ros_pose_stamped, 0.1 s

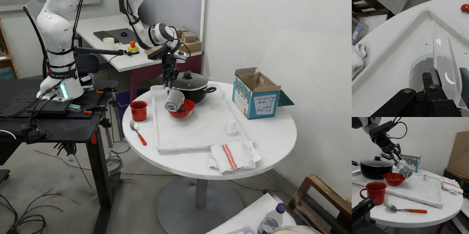R 506 -11 185, 1 -81 -58, -76 38 -53, 24. Camera 570 -1215 767, -2 85 -53, 100 3 1
pose: {position: {x: 0.5059, y: -0.0115, z: 0.1851}, orientation: {x: 0.372, y: -0.808, z: 0.416, w: 0.188}}
gripper: {position: 0.0239}

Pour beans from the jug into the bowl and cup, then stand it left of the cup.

pose: {position: {x: 0.5129, y: 0.0053, z: 0.1760}, orientation: {x: 0.350, y: -0.755, z: 0.495, w: 0.250}}
gripper: {position: 0.0003}
